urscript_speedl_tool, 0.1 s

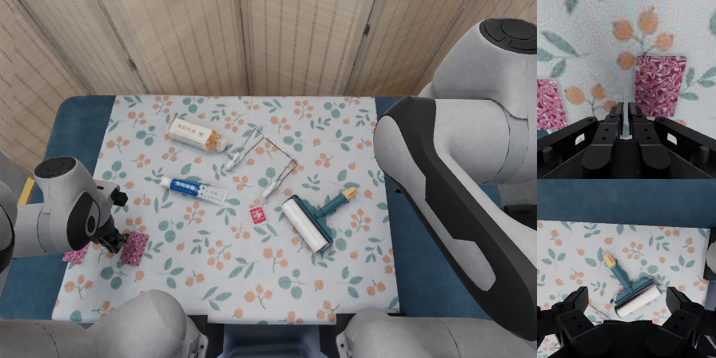R 250 572 265, -1 100 -1, 1 0 -100, 85. L -421 844 160, -6 96 -28, 98 0 -20, 7. Camera 884, -1 92 39, 100 1 0

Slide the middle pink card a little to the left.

speedl(in_tool([0.000, 0.000, 0.000, 0.00, 0.00, 0.00]), a=5) # right
rq_move(0) # right
speedl(in_tool([0.012, 0.058, -0.005, 0.00, 0.00, 0.00]), a=5) # left
rq_move(233) # left
